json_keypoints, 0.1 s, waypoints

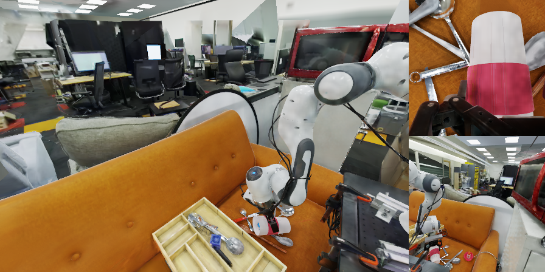R 395 2 131, -28 -21 -94, -65 76 3, 87. Camera 335 585 903, 54 -68 -49, -79 -61 -3
{"arm": {"points": [429.4, 27.4, 243.0, 430.2, -38.7, 129.5, 360.4, 42.6, 132.2]}}

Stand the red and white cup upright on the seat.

{"arm": {"points": [424.8, 24.1, 220.8, 430.7, -42.5, 107.7, 359.5, 37.5, 107.6]}}
